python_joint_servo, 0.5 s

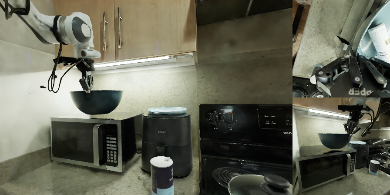R joints -13 -9 34 -109 7 115 85, 533 240 402, 20 9 -97, 88 42 22, 6. Camera 10 -272 391, 92 38 -1, 38 -92 -2
arm.servo_j([-0.219, -0.159, 0.595, -1.904, 0.115, 2.010, 1.484])
arm.gripper.move(0.006)

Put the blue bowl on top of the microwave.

arm.servo_j([-0.219, -0.040, 0.639, -1.842, 0.017, 2.079, 1.645])
arm.gripper.move(0.000)
